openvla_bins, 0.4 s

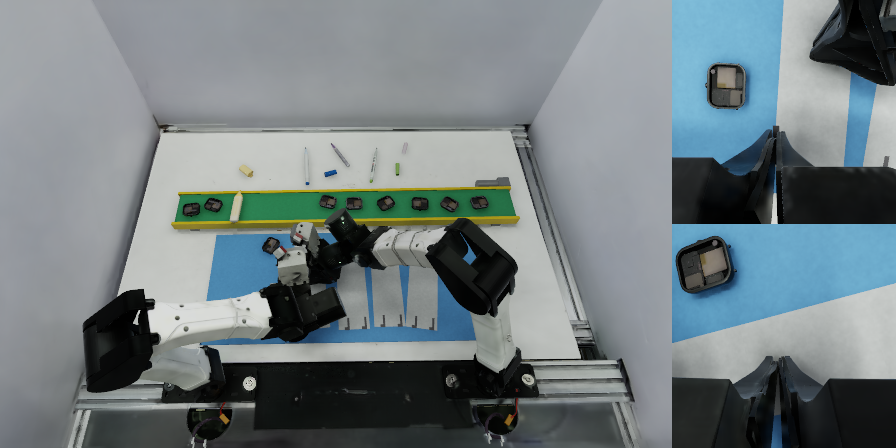R -62 135 1017, -77 36 52, 15 -70 70, 0. L -90 175 924, -11 -23 97, 99 -14 8, 3. Camera 962, -1 -52 -86

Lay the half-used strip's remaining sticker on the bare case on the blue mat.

128 128 128 128 128 128 0 106 117 140 127 129 128 0
